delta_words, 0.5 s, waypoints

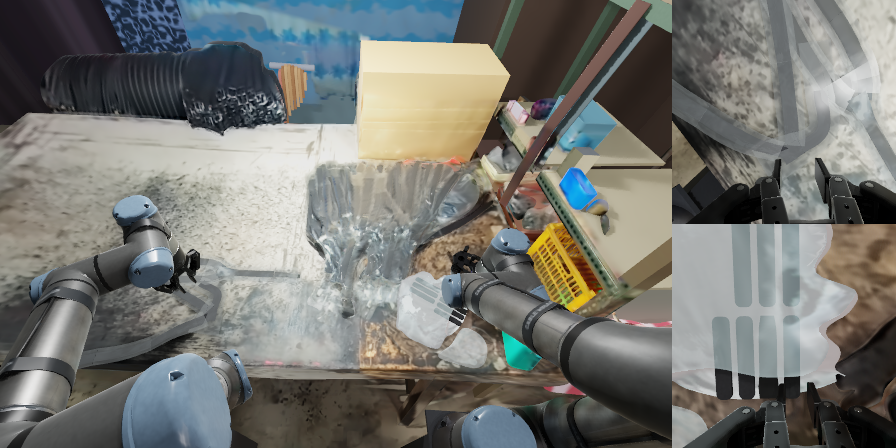R 431 886 445, 0 100 0, 58 0 81, 24. L -411 777 435, 0 100 0, 56 -1 83, 36. Camera 926, 1 76 65, 100 -2 0

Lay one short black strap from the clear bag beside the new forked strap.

R left 1 down 13 tipaway 0 close 1 L right 0 close 1
